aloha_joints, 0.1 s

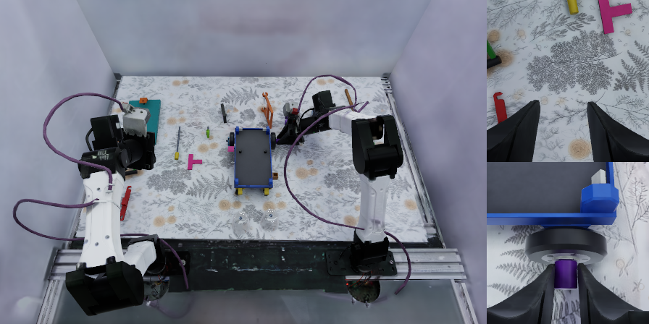R joints 10 125 83 -23 -66 -63, 420 -87 46, 0 92 -38, 100 -1 -1, 17. L joints 11 58 59 -50 16 16, 257 318 199, 68 -14 -72, -19 -98 1, 36. Camera -194 36 937, 50 1 -86, 0 -100 -1
[0.195, 1.008, 1.036, -0.880, 0.276, 0.280, 0.39, 0.181, 2.179, 1.449, -0.407, -1.154, -1.096, 0.18]

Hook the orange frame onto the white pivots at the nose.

[0.062, 1.083, 1.096, -0.810, 0.232, 0.192, 0.41, 0.181, 2.186, 1.460, -0.435, -1.130, -1.103, 0.00]
